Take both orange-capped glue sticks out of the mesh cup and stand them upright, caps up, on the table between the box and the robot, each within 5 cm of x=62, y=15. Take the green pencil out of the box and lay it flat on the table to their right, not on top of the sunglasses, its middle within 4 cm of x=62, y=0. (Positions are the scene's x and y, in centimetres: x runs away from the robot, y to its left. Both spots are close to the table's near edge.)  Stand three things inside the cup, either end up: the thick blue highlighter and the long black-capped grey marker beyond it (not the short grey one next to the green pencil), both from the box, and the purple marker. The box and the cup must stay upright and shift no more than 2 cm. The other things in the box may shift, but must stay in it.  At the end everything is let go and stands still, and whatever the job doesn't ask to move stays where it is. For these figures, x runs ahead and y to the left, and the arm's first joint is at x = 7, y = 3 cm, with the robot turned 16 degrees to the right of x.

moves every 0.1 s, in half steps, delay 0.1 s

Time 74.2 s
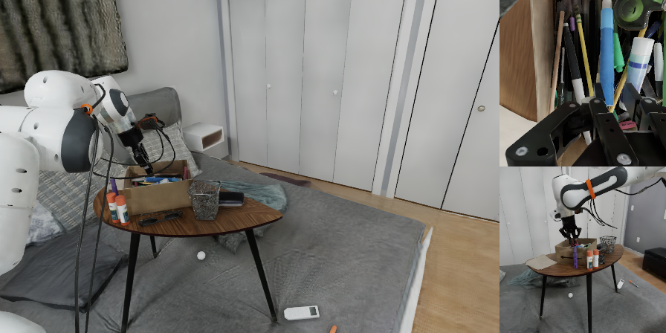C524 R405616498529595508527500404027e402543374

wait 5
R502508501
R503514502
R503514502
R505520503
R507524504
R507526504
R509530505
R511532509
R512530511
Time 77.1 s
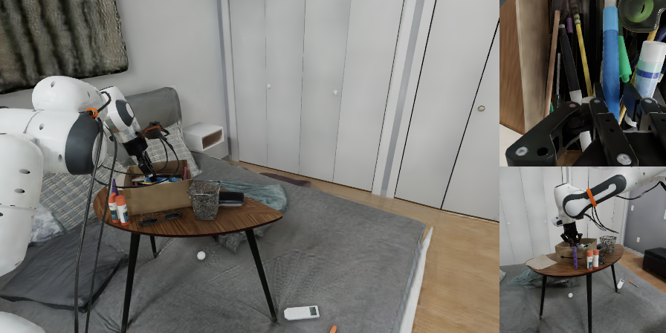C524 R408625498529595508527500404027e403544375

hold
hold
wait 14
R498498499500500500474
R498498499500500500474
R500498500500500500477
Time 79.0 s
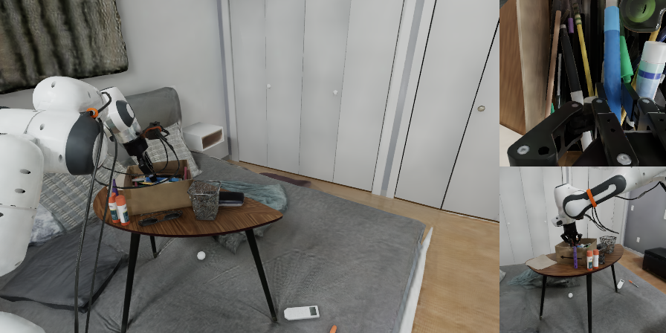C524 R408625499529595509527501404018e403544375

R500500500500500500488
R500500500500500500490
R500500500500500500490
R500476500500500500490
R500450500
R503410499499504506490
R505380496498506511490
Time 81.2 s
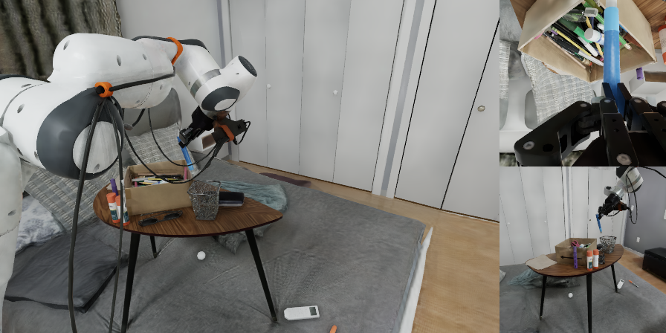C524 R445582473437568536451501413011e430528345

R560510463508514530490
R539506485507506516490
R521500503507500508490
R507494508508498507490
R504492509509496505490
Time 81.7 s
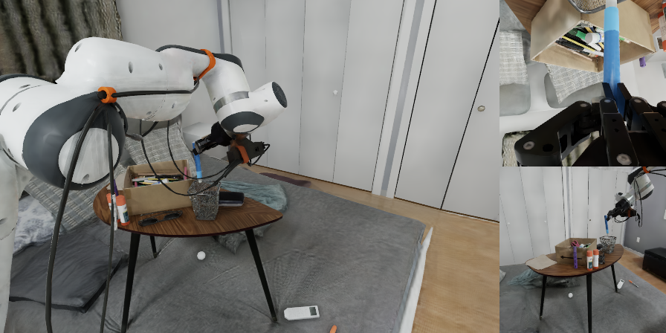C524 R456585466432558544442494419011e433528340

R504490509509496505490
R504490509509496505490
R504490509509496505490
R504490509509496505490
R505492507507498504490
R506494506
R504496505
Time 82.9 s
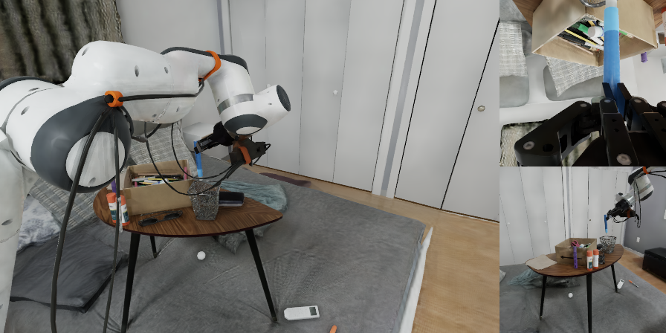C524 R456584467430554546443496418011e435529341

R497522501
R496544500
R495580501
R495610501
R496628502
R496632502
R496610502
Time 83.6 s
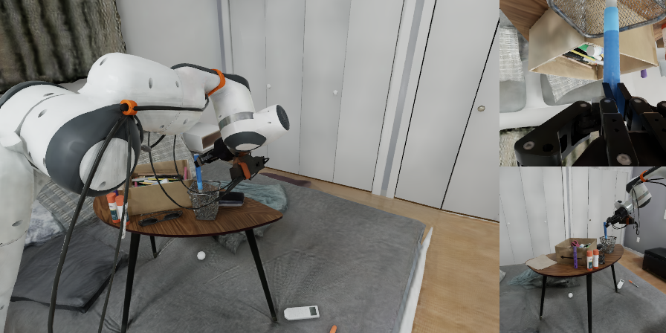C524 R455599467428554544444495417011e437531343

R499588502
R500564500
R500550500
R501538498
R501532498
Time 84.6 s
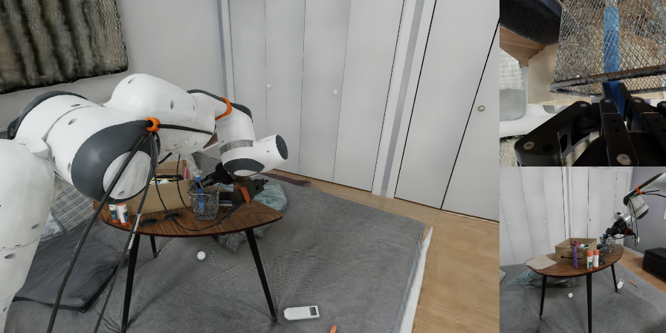C524 R455616468428553545445494417011e441535346

R501512498
R501512498
R499510497
R498504496
R499504495
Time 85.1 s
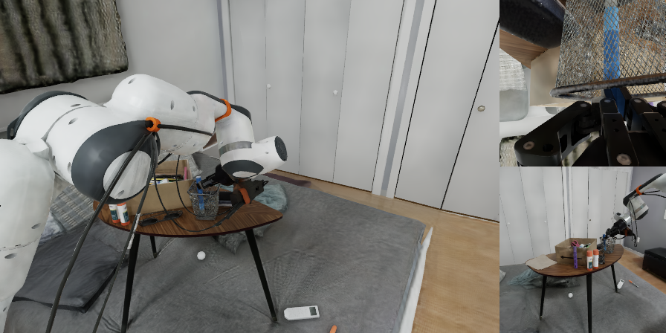C524 R455617468429554546443495418011e441535346

R499504495
R499504495
R499504495
R501504494
R501504494
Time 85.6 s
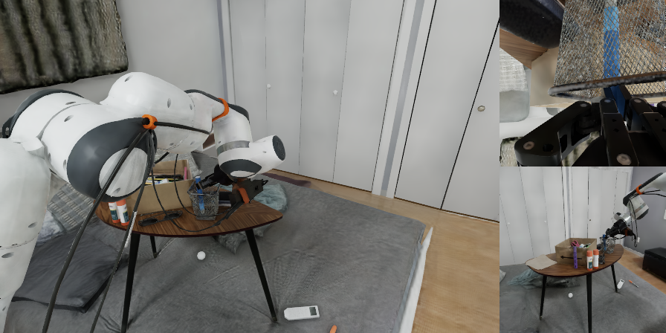C524 R455617468430555546443496418011e440534346

R500504496
R500504496
R500504496
R500504496499498502518
R500504496499498502518
R500504496499498502517
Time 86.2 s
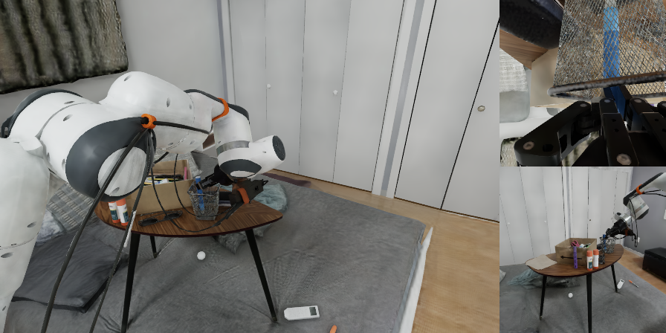C524 R455617467430555546443496418016e440534345

R499494502500498500508
R512462500
R526436492
R527404477500492493500
R526384462499486486500
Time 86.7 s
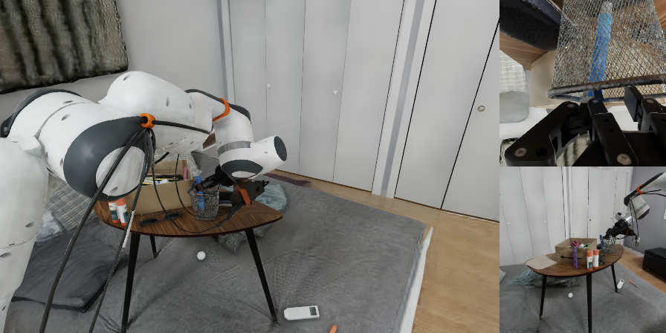C524 R456615466430555546443496418029e439533345

R497378461497474468494
R466378467496464451494
R422416503495458444500
R387452539496454440500
R367488566496454440500
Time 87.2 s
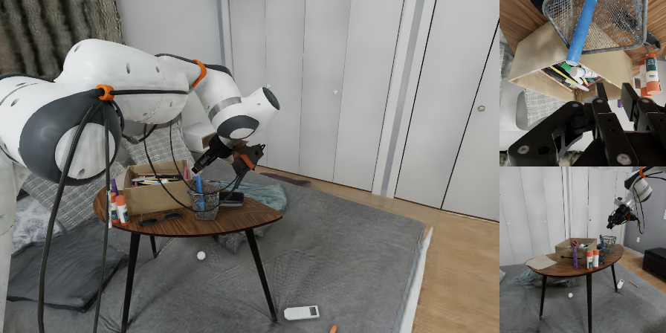C524 R453597461438572532462508408022e430527342

R366510584497456441500
R374516591499458442500
R383514592501458443500
R387512596501458443500
R388512602501460445500
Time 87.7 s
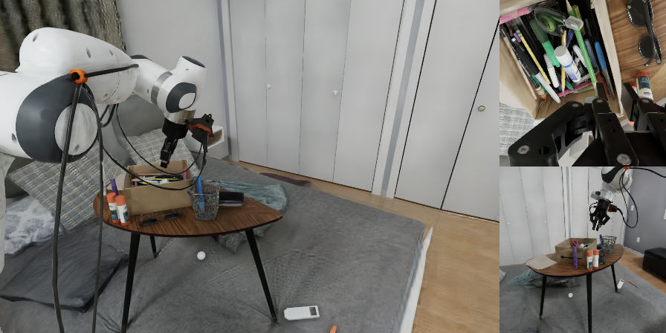C524 R425598473466593514499514401022e418526349

R385512607501460445500
R384514613502460448500
R383516615502460448500
R383518610500462447500
R414544598499472458500
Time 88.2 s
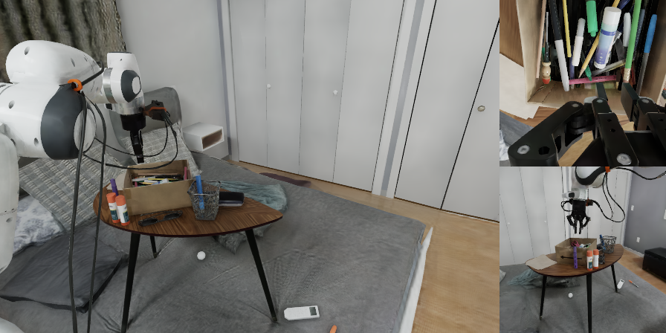C524 R401600487501600509535508407022e407532361

R444566585499480469500
R485582565498492483500
R518584549500500493500
R529564538
R525542533503506502500
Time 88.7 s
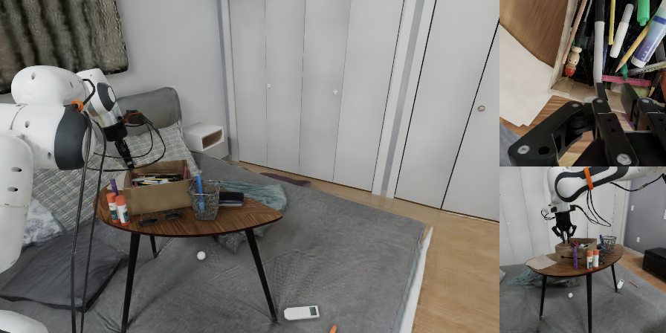C524 R390613497519598509549498413022e399541373

R515518527505506503500
R508506523504506505500
R504500521504504505500
R504500521504504505500
R502500520504504505500
R502502520504504505500
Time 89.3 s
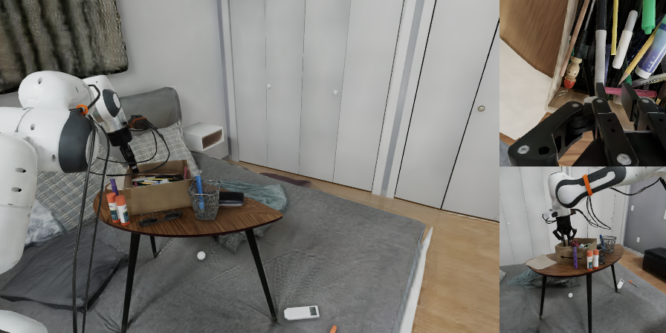C524 R392617498519598509549498413022e400543375

R502502517502504504500
R499504513
R497504510
R495504504
hold
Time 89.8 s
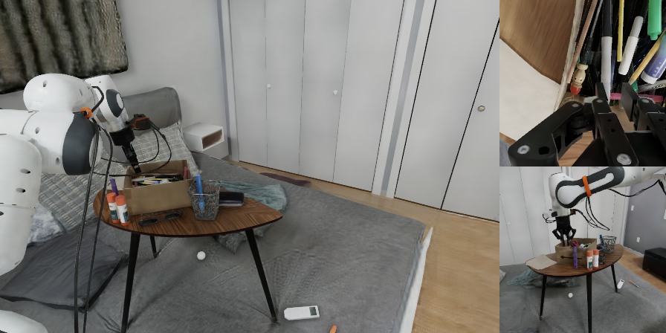C524 R393617501517598510547500412022e400545376

hold
R500496496
R501496494
R501498494
R501498494
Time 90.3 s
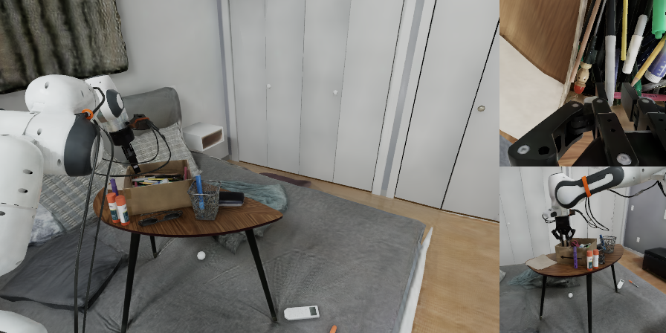C524 R392617501517598510547501412022e400546377

R501498494
R501498494
R502498497
R502498497
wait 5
R501504498
R502510501500502500500
R502512501
R502516501
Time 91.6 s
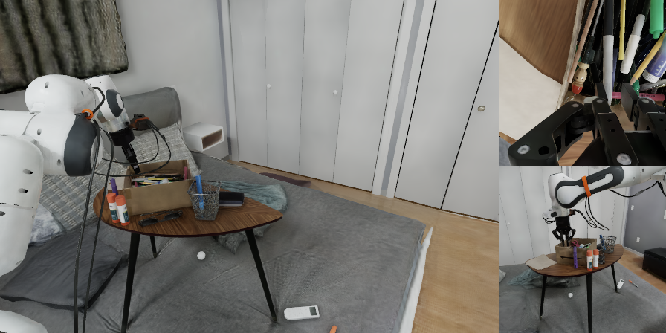C524 R392617501517598510547500412022e400546377

R503522502
R503526502
R505530503
R506534506
R505532507
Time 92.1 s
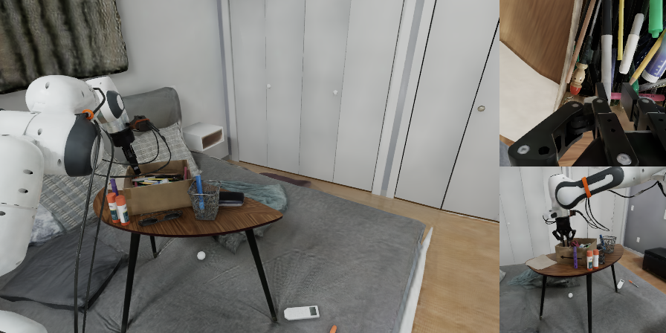C524 R393618500518598509547499411022e401546377

R504534509
R503534511
R502532513
R504532514
R504534514
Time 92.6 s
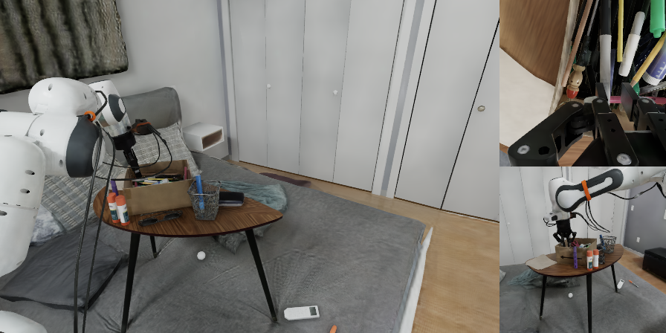C524 R393622500518598507546498411022e401546377

R505532515
R504528514
R505522512
R503518511
R503516511
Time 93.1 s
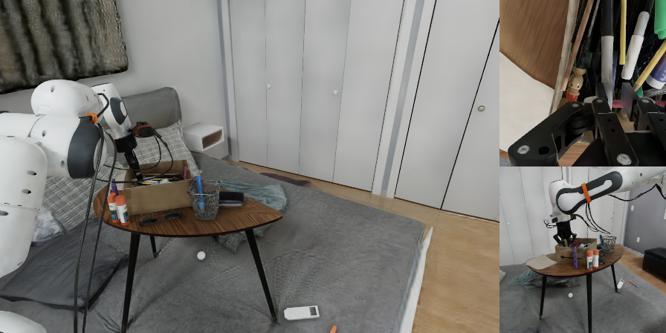C524 R394624500518598507546498411022e401547378

R500516512
R501516510
R502514508
R501510505
R500506504
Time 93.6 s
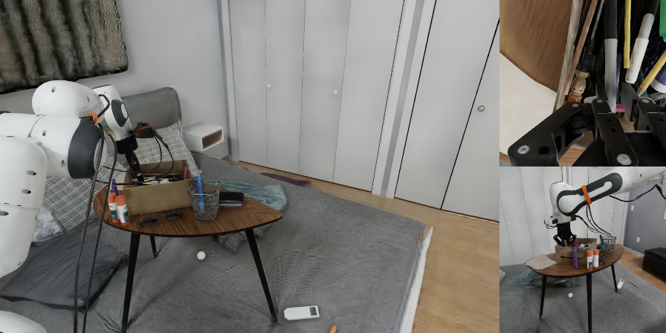C524 R394625501517598509546500411022e401547378

hold
hold
hold
R500500500501500498478
R500500500501500498478
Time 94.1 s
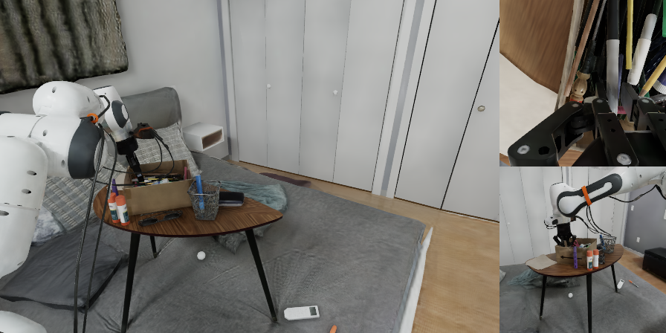C524 R394626502517598509546500411021e402547378

R498500499500500500482
R496500500500500500492
R496500500500500500494
R496500500500500500494
R496500500500500500494
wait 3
R496474500
R496450500
R500406500503508506494
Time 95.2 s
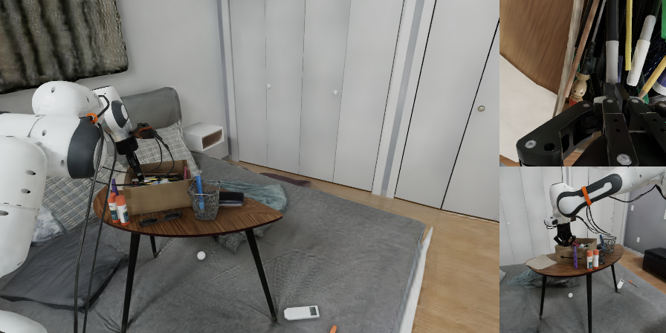C524 R394626502518598510546500411007e401547377

R504366498505514512494
R520344489510528527494
R537342475512540539494
R562372460515550550494
R577402450516554556494
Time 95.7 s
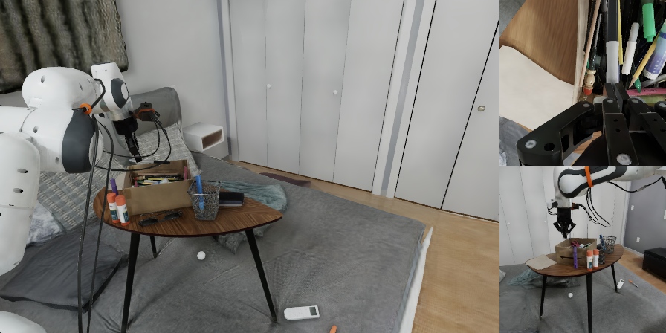C524 R396605503508598516532512406007e403542373

R581426443518558557494
R577440438518558557494
R570444434519558555494
R565444431520560553494
R564444429520560553494
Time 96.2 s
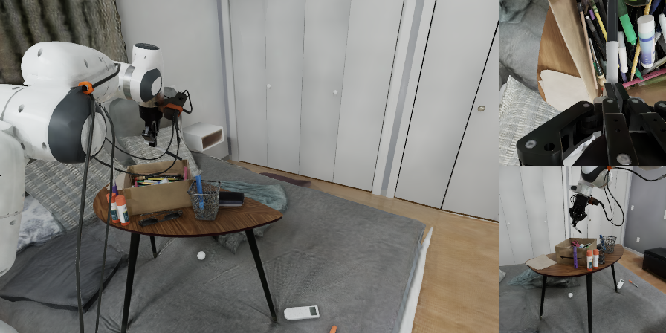C524 R413590499481593532487530405007e413531359

R563444428520560553494
R565448427521560551494
R568454426521560551494
R571462425519560550494
R573468425519558550494
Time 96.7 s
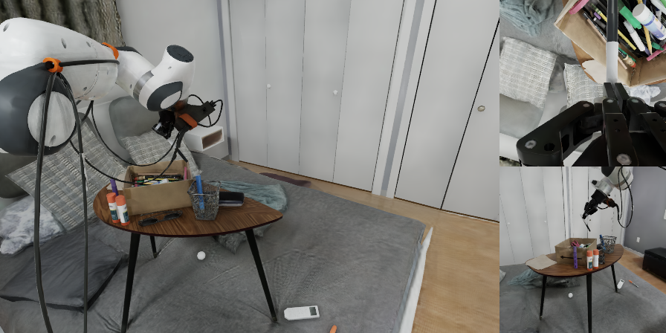C524 R428580491467576555440528425007e413521342

R576476424522558550494
R579480423523558548494
R583486421522558545494
R583488421522556545494
R584490422522556545494
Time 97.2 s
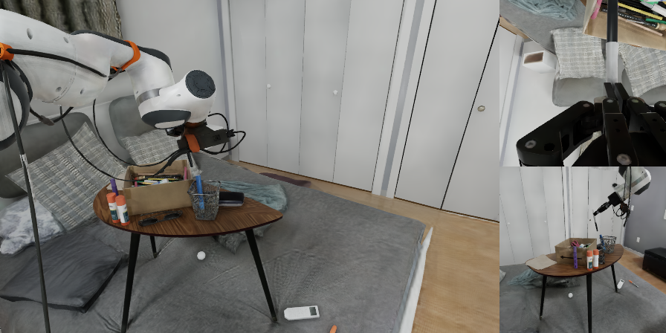C524 R445576481470555578409508459007e408517331

R589492426522554545494
R580498445517538531494
R570504467512520516494
R548502484507508504494
R532500497507502500494
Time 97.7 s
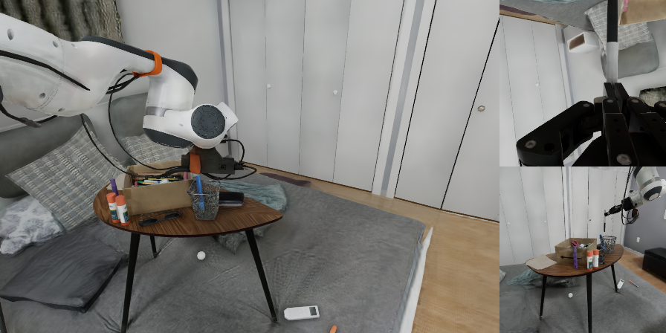C524 R462578470484542589402487488007e406515325

R513496505506498497494
R504494509506496497494
R501490510506496497494
R499488509506496497494
R499488509506496497494
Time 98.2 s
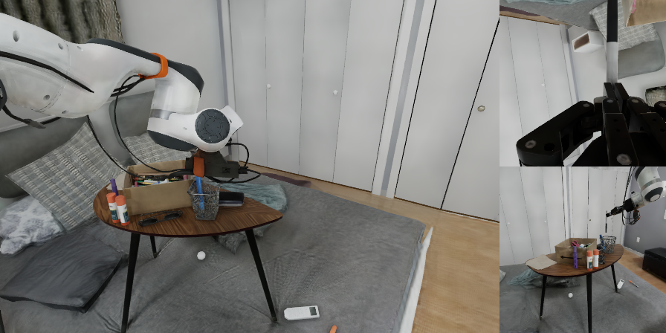C524 R465579469485542590401486490007e406516325

R499488509506496497494
R499488509506496497494
R499490509505496499494
R498492508
R499496506
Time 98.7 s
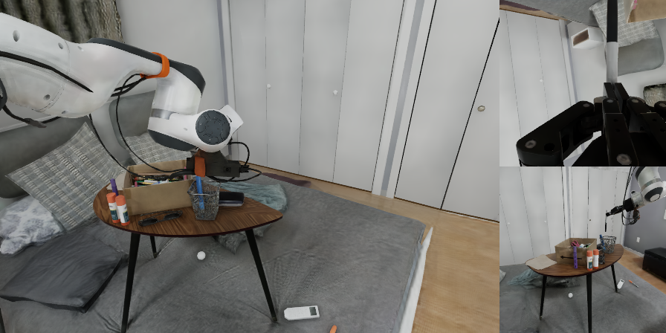C524 R465578470485539591401488488007e407516326

R500498504
hold
hold
hold
hold
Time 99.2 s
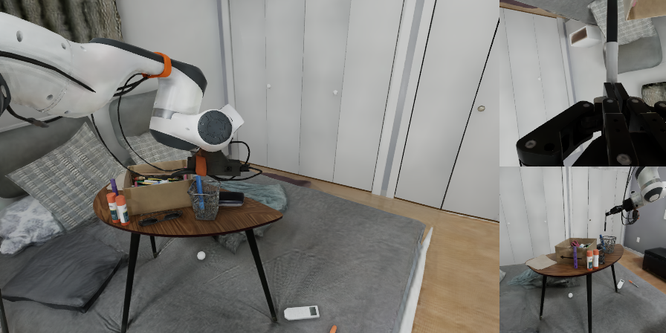C524 R465578471484539591402488487007e408516326

hold
R498522499498498499494
R499544497496498500494
R499580497494498499494
R499606497491496499494
R498624496491496499494
R499630495492498498494
R499622495494500499494
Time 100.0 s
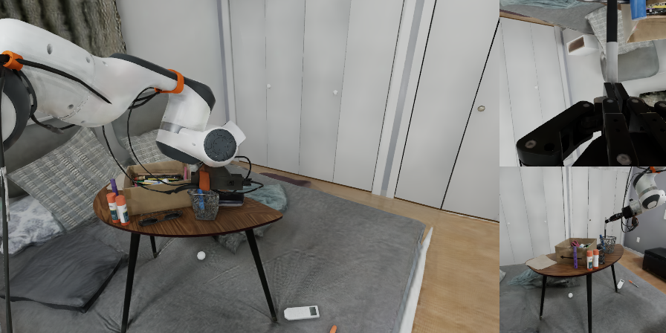C524 R465592471481541589402488485007e412517330

R499612495495500497494
R500588493495502497494
R500566493495502497494
R501546491496502495494
R501532491496502495494
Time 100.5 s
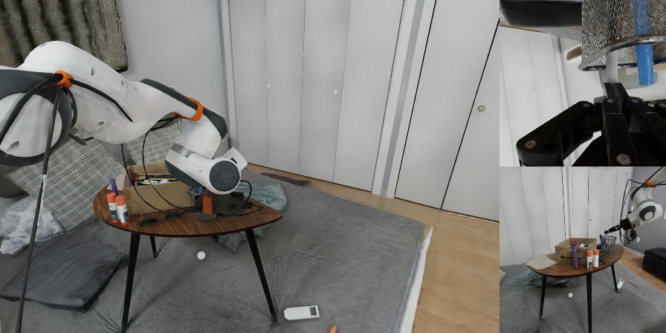C524 R465609471480542588402487484007e419521336

R501522491496504495494
R501518491496504495494
R501516491495504497494
R501514491495502497494
R501514491495502497494
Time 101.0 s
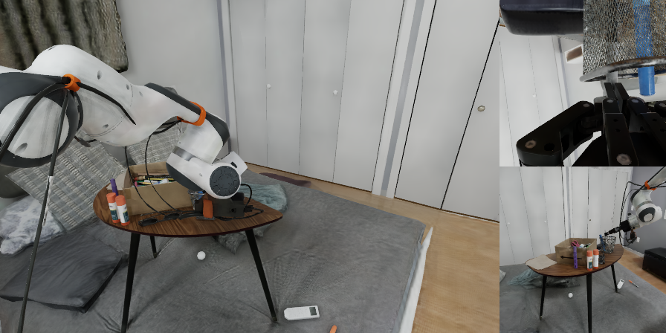C524 R465612471480542588402487484007e420521337

R501512491495502497494
R501512491495502497494
R501510491
R498508492
R497506494
R496502495
R498498496
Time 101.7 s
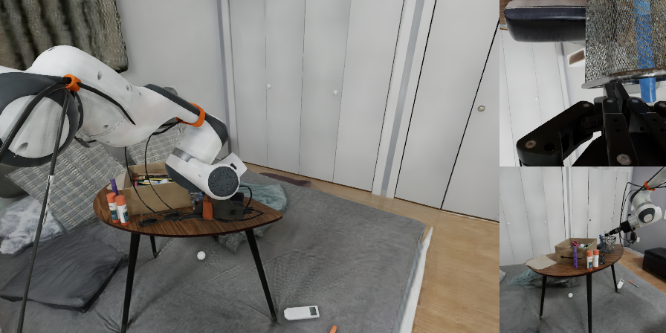C524 R465614471481544588402488485007e420521337

R498496496
R498496496
R498496496
R498496496
R499496497
R499498497
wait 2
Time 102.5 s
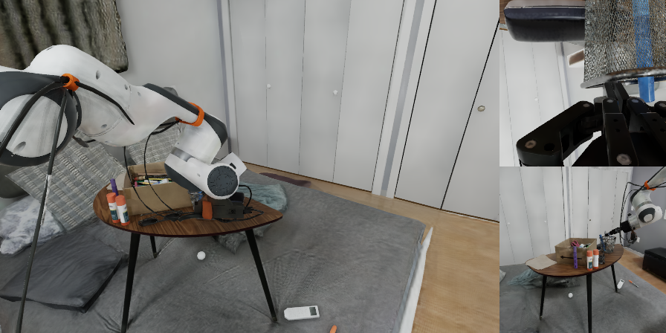C524 R465613470481544588402488485007e419521337

hold
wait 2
R500500500500500500515
R500500500500500500515
R500500500500500500514
hold
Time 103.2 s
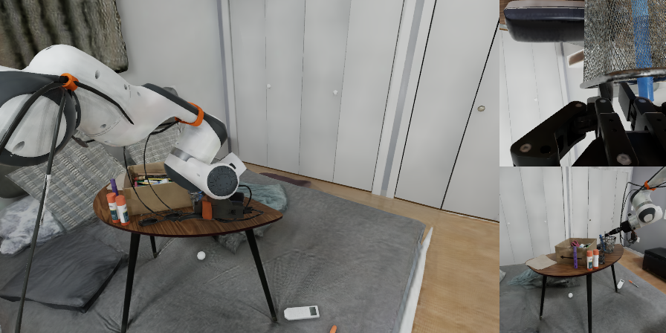C524 R465613470481544588402488485020e419521337

R505476484
R507454467
R504428449494500499500
R498408436490498497500
R461402436479492492509
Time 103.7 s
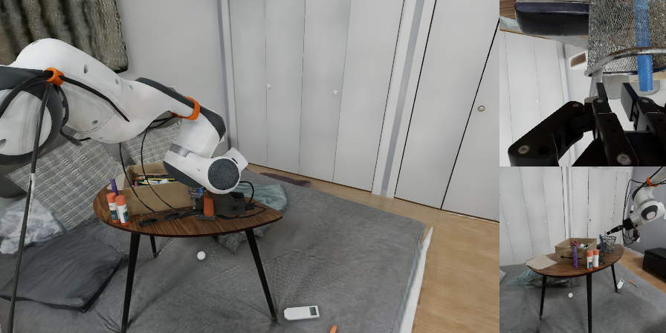C524 R467608467482547587402490485022e416519333

R426406436469490489509
R385440459468490491507
R355472483472492493500
R343502500474494492500
R345518508474494492500
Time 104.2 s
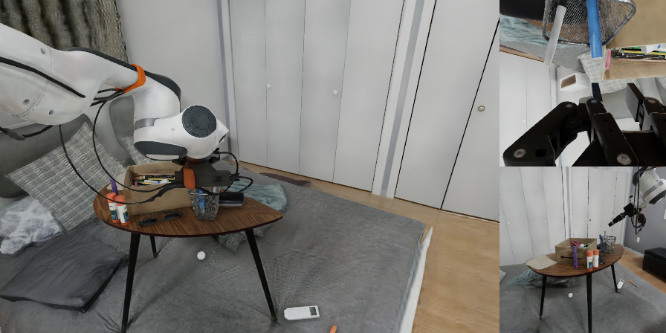C524 R452594460481562576402494480031e401515322

R352520512474496492500
R358518515475496490500
R359514516475496490500
R359512516477496491500
R361510517477496491500
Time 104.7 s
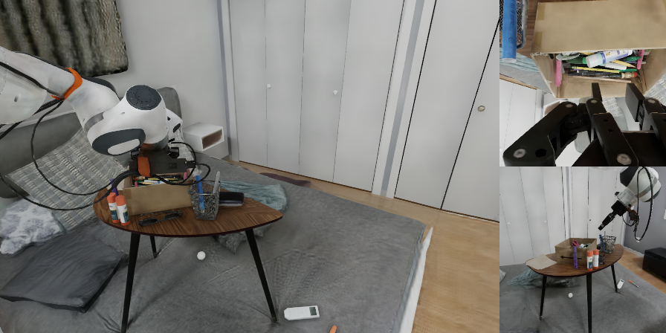C524 R422596463482575564403497476031e393514318

R363510518477498491500
R362512522479498492500
R361512529479496492500
R382526536485498498500
R403540541487498502500
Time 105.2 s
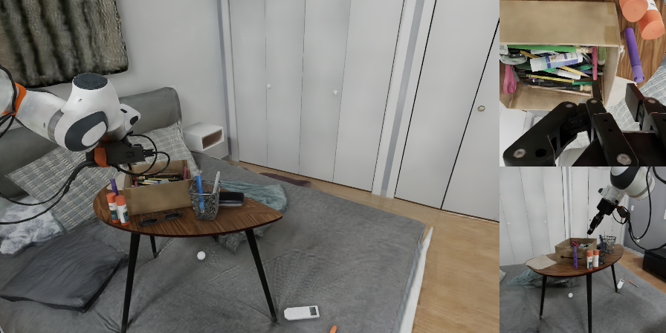C524 R395598464488585552404503473031e389515319

R432552546492498507500
R449556552496500507500
R463548548499500509500
R469538542498500511500
R478522534499500509500
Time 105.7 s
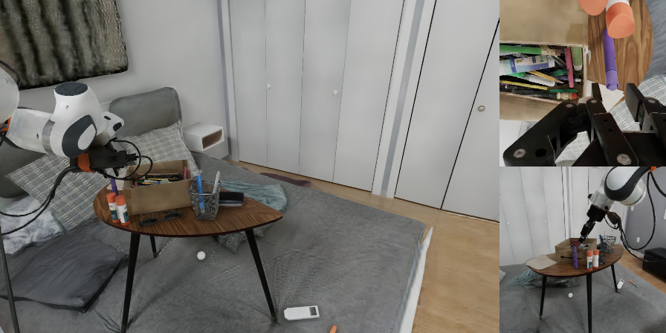C524 R384606467489587549404504473031e392515325

R484508528499500509500
R486502524500500507500
R487500523500500507500
R488500521499500506500
R489502519499500506500
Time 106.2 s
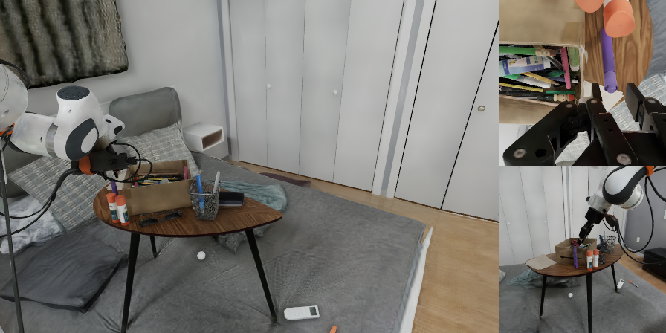C524 R383607469488587549404502473031e394516328

R490502517499500506500
R496504511
R500502507
R503500502
R505498499
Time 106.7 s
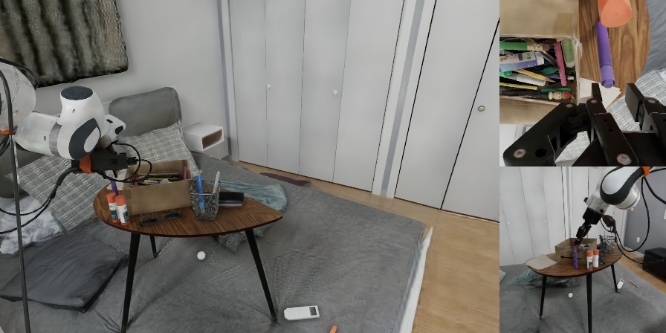C524 R381608472486586548404499473031e396516330

R502498497
R501500494
R501500494
R501500494
R503500495
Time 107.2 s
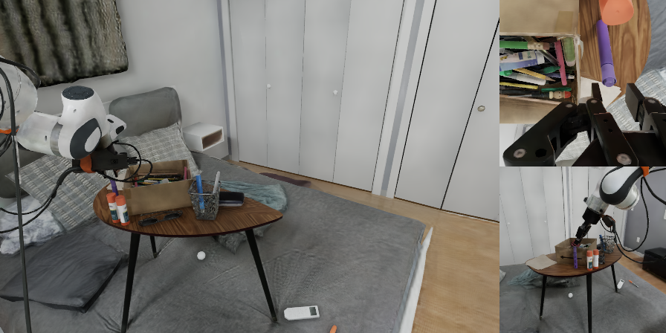C524 R381608472485586548404499473031e396516331

R503500495
R503500495
R503500495
R503500495
R503500495
R503500495
R503500495
R502500497
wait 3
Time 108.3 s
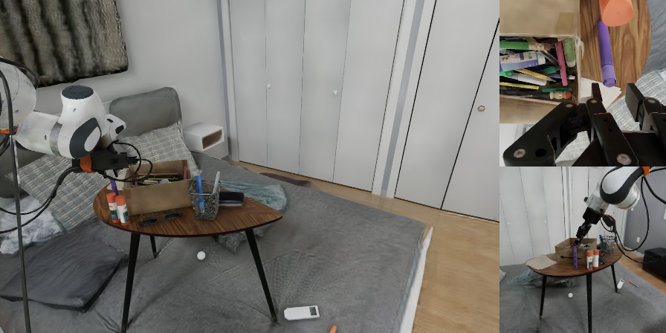C524 R381608471486586548404499473031e396516330

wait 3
R496512507
R494524515
R491534520
R487542530
R484542535503502506500
R482540536503500506500
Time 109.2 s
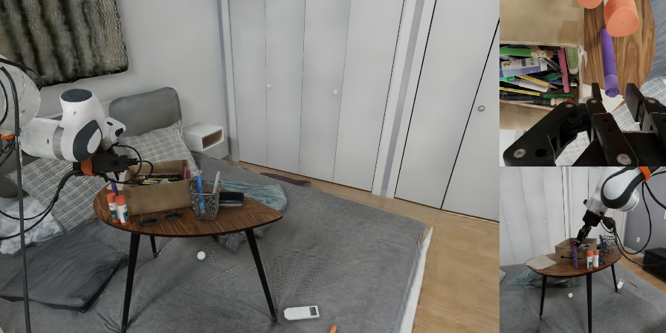C524 R382611471488587547404502472031e397516332

R481532533503500506500
R482524531503502506500
R483512529503502506500
R482506527503502506500
R482502527505502507500
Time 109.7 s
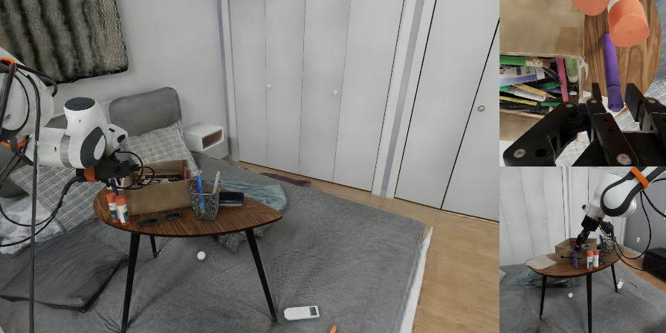C524 R382616473488588547404502472031e400518336

R485500526505502507500
R485502526503502506500
R484502523502502508500
R485504522503500506500
R490504517
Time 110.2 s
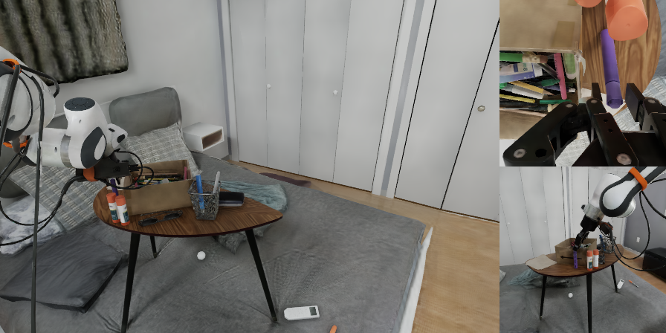C524 R380616474487587548404501472031e401518337

R496502511
R500500504
hold
R501496498
R500496496
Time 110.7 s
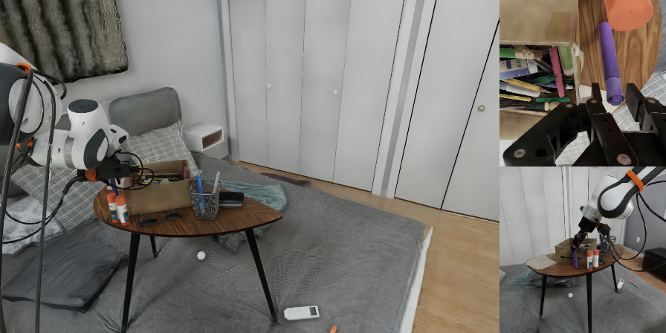C524 R380617477485586548404499472031e402519339

R500498496
R501498494
R503498495
R503498495
R503498495
R503498495
R503498495
R503498495
R501500494
R501502494
R501504494
